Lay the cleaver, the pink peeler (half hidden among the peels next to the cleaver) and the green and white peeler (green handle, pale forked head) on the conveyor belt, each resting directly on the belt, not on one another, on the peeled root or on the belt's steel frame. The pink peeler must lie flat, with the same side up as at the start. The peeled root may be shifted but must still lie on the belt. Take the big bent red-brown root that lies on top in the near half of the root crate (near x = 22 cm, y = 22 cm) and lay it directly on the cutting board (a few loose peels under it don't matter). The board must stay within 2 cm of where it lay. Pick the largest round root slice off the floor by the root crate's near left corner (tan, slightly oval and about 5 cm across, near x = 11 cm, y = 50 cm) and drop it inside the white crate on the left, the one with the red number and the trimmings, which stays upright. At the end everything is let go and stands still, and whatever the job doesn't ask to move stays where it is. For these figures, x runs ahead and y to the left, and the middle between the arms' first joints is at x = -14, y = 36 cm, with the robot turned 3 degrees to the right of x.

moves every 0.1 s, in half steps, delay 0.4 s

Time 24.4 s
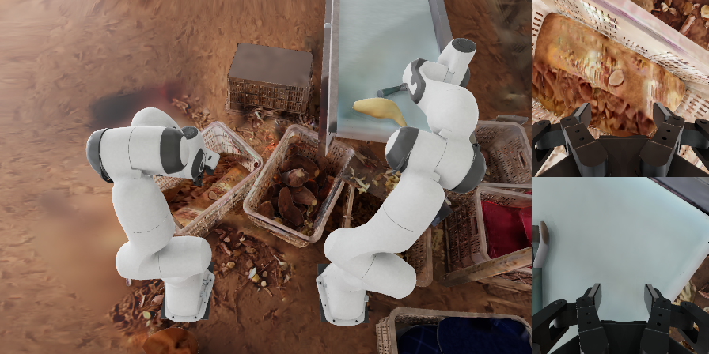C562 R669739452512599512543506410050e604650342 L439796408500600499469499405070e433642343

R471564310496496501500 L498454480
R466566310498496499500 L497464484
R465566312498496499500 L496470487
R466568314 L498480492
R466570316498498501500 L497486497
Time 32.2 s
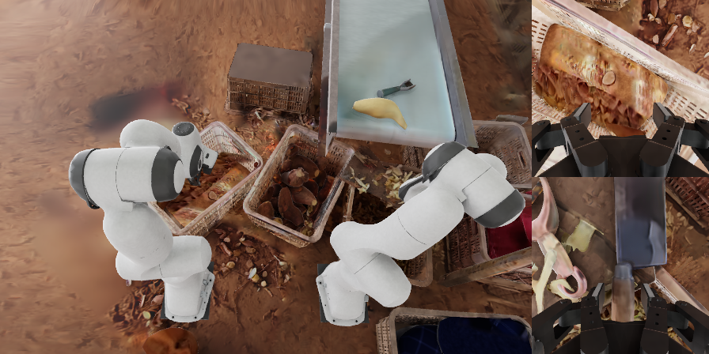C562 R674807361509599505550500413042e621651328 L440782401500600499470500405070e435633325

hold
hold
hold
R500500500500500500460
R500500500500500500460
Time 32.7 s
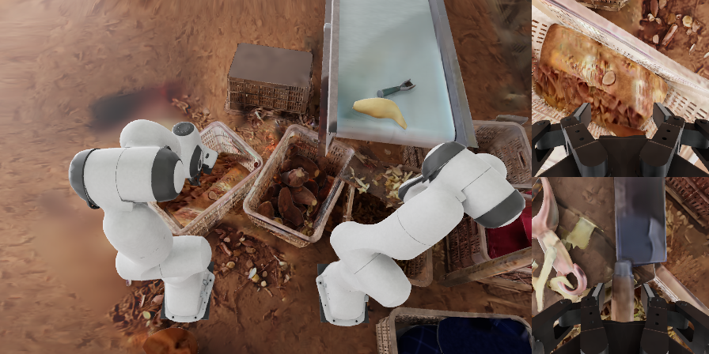C562 R673807361509600504550499413042e621650328 L440782401500600499470500405070e435633325

R500500500500500500460
R500500500500500500473
R500500500500500500475
R500500500500500500475
R500500500500500500475
hold
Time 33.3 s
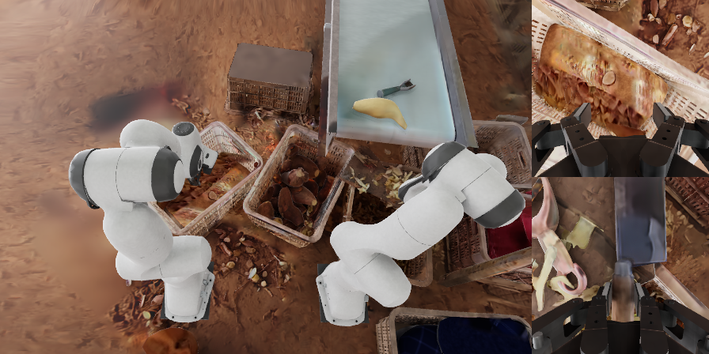C562 R673807361509600504550499413025e621650328 L440782401500600499470500405070e435633326

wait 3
R499482502
R495462504
R484422511500496500490
R477386519500494500490
R461350537499486498490
R447326547499478498490
R436320559499472496490
R431322564499468496490
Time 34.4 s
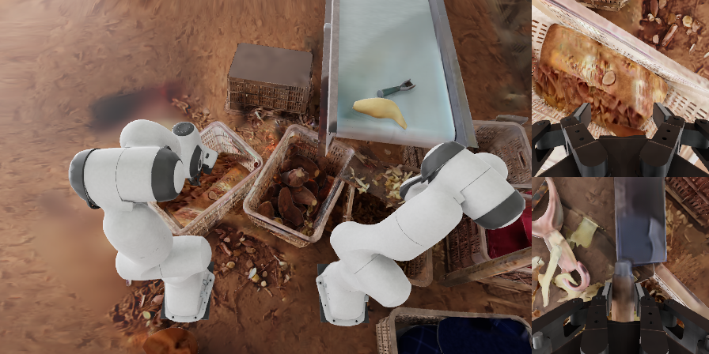C562 R671799362507600504551500414025e613644323 L440782401500600499470500405070e435633326

R434332574501464496490
R438340581501460496490
R459350594501456496490
R478356607499454496490
R510374631499458498490
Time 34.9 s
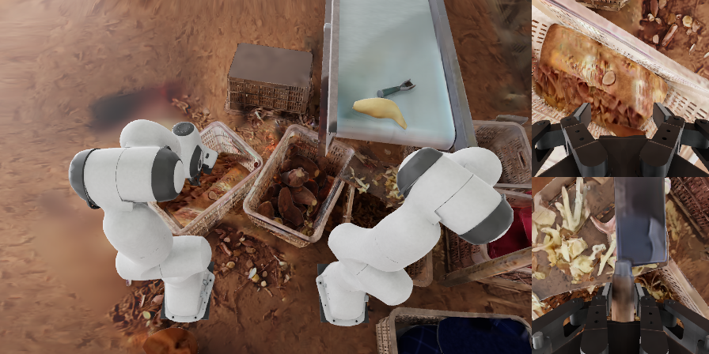C562 R660767375506600506567501425025e592633311 L440782401500600499470500405070e435633326

R532392649499462498490
R554420668500468500490
R568446680500472500490
R580472691498476501490
R586490698497478503490
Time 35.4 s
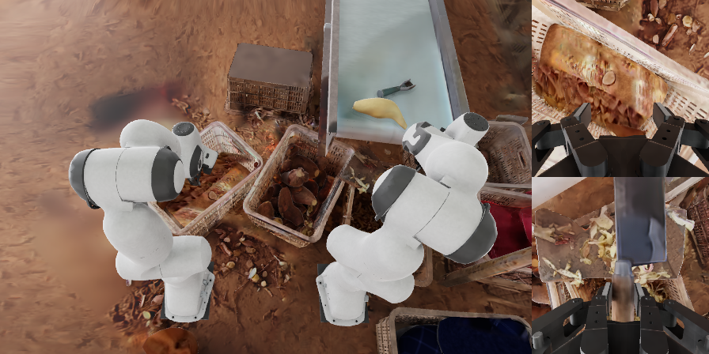C562 R654742392506600508583499444025e583631306 L440782401500600499470500405070e435633326

R588504699496482501490
R590510698496482501490
R589520686498484499490
R585528675498486499490
R579542654497488497490
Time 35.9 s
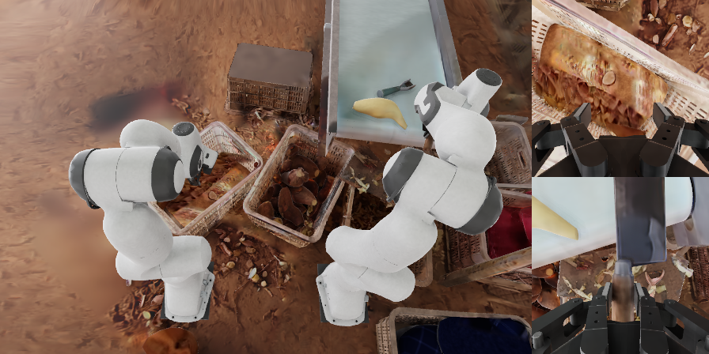C562 R663731421504599510591500458025e594636321 L440782401500600499470500405070e435633326

R574554637496490495490
R565566612496492495490
R556574592498494492490
R545572568498496492490
R537568547498498492490
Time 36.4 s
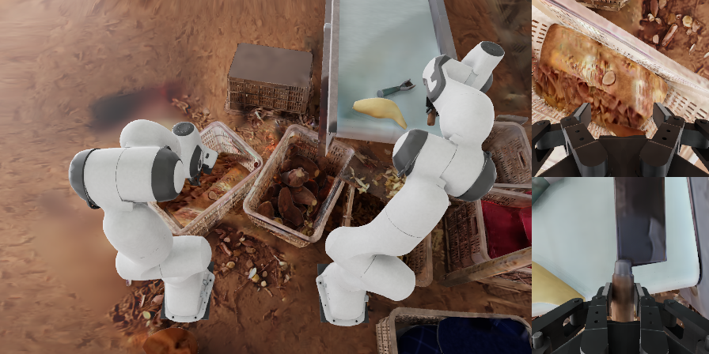C562 R673735449501599510594503466025e608652342 L440782401500600499470500405070e435633326

R528554531498498492490
R526542524498498492490
R523526520499498490490
R522514518499498490490
R522512517499498490490
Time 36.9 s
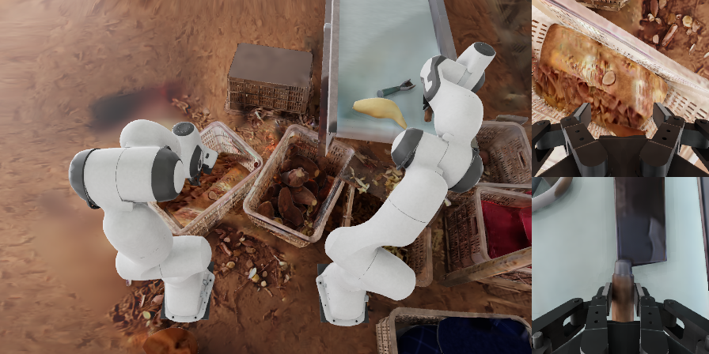C562 R678748460500600510595503468025e615666353 L440782401500600499470500405070e435633326

R520512517500498492490
R520512517500498492490
R520514517500498492490
R517514516500500492490
R512510513
R509506508
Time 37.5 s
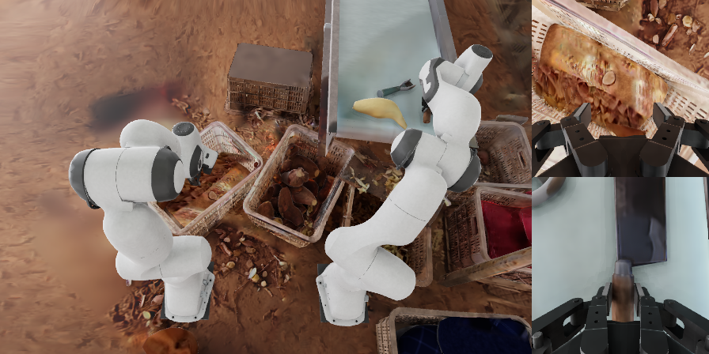C562 R679749460501600509595502469025e616668354 L440782401500600499470500405070e435633326

R505504503
R504504499
R503504497
R501504498
R501504498
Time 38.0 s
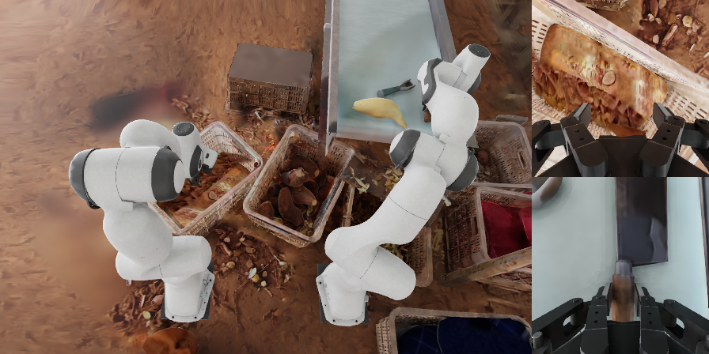C562 R681750462503600509595500470025e616670356 L440782401500600499470500405070e435633326

R501502496
R501502496
R499502496
R499502496
R499502496
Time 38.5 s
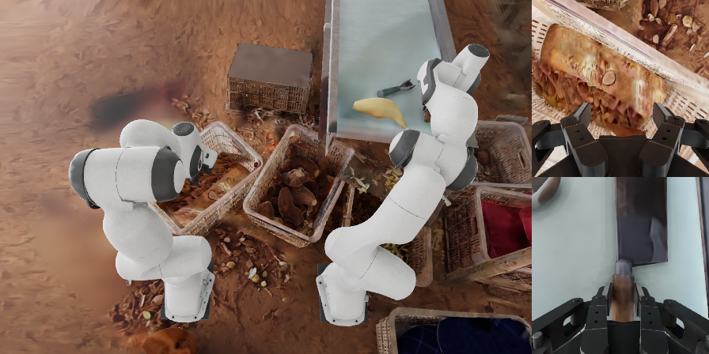C562 R681750462504600509595499469025e616671356 L440782401500600499470500405070e435633326

R499502496
R499502496
R499502496
R499502496
R499502496
R499502496
R499502496500500500522
R499502496500500500522
R499502496500500500522
R499500496499500502516
R496494499
R494490502
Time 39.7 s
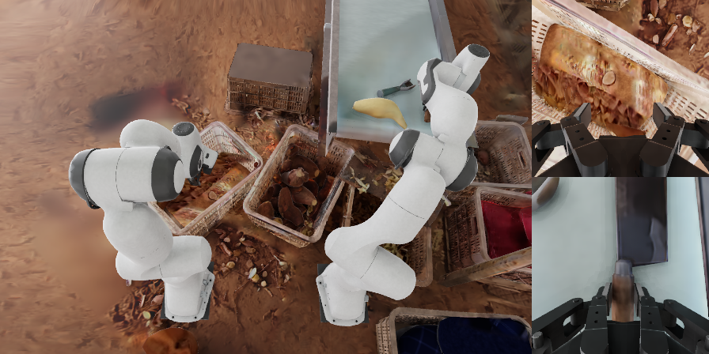C562 R681751462504599509595499468032e616671356 L440782401500600499470500405070e435633326

R494490502
R494490502
R494490502
R494492502
R496496501
hold
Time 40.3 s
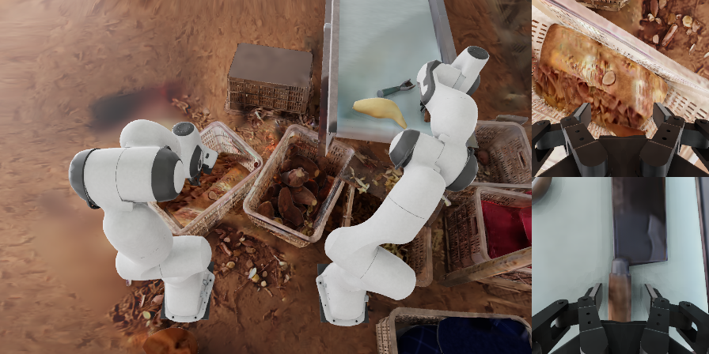C562 R682752462504600509595499468047e616671356 L440782401500600499470500405070e435633326

R498480494
R497458490
R491428455
R484404424500504500500
R473424373499508502500
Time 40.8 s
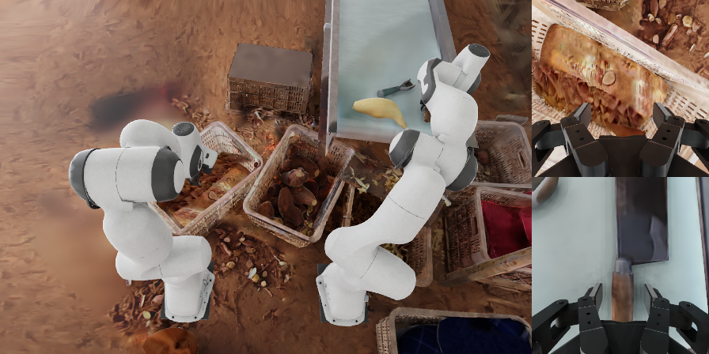C562 R681750462504600508595499468047e615668354 L440782401500600499470500405070e435633326

R459454333497510503500
R451504308495514506500
R447542301495518506500
R454580309496524507500
R461600320498530507500
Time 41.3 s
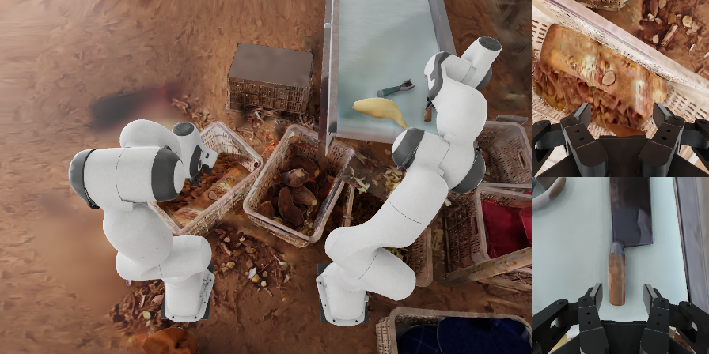C562 R680736448504600507594498465047e612657345 L440782401500600499470500405070e435633326

R472618337497530505500
R483626351499528504500
R486628362501524504500
R490624367501520502500
R491616378502518501500
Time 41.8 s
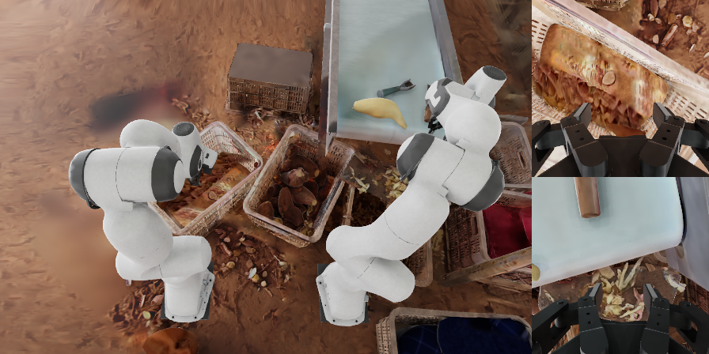C562 R676751416502600500588499453047e606644332 L440782401500600499470500405070e435633326

R492610388502516501500
R492602411504512501500
R495598428504508501500
R498590451504504501500
R500584465
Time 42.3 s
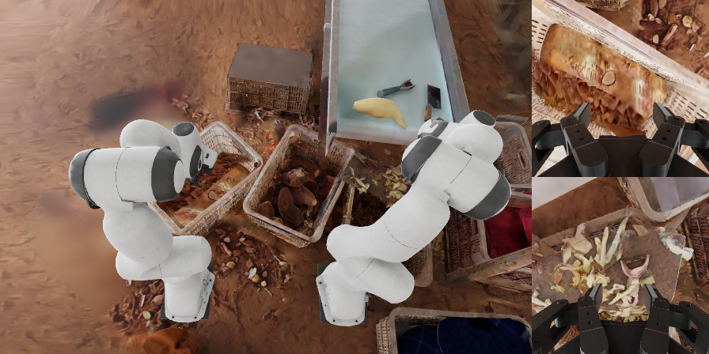C562 R675774393500600497583498444047e607643328 L440782401500600499470500405070e435633326

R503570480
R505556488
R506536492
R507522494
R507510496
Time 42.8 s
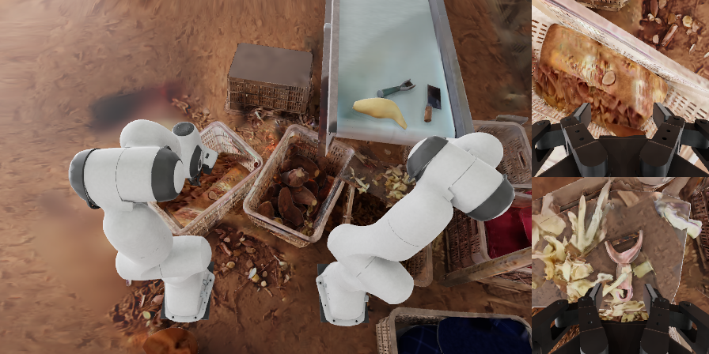C562 R674788385499600497581499442047e611645330 L440782401500600499470500405070e435633326

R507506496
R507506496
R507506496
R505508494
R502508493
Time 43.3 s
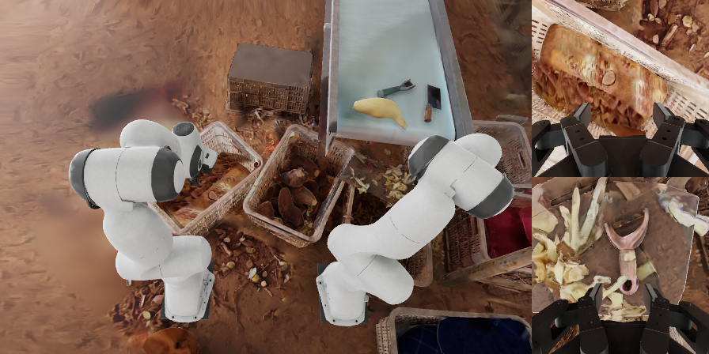C562 R674791384499600497581499442047e613647331 L440782401500600499470500405070e435633326

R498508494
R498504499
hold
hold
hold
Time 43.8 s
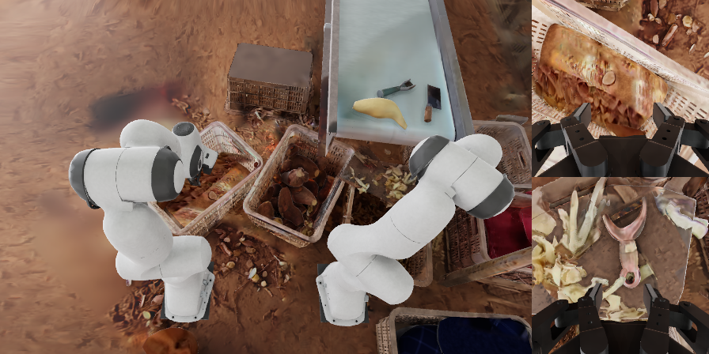C562 R675792384500600499581500442047e613647331 L440782401500600499470500405070e435633326

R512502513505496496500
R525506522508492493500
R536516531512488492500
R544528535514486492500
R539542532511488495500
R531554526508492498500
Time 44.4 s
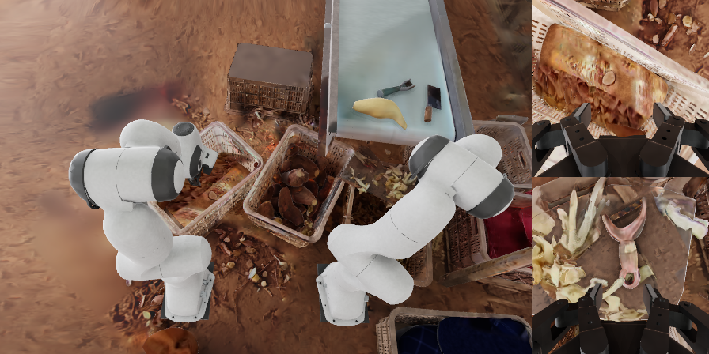C562 R676792385502600501582499443047e614648332 L440782401500600499470500405070e435633326

R519556523
R513554521
R510546520
R508540521
R510530518
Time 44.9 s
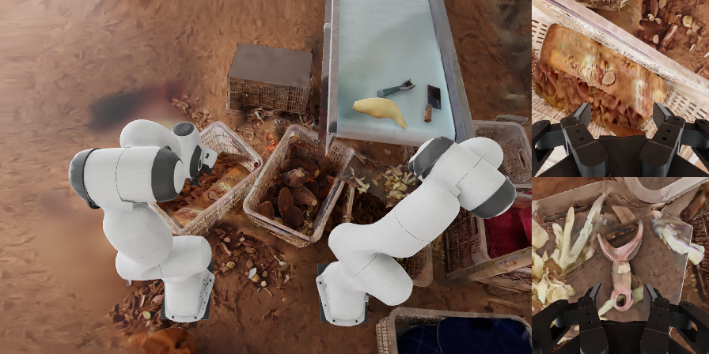C562 R681798388506600507586499449047e619652334 L440782401500600499470500405070e435633326

R509524516
R508514514
R508508514
R506504513
R506502513
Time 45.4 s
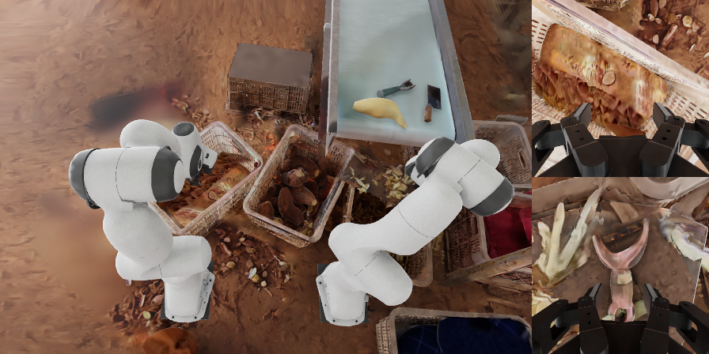C562 R682806389505600507586499449047e623657337 L440782401500600499470500405070e435633326

R506500513
R506500513
R505502511
R504502505
hold
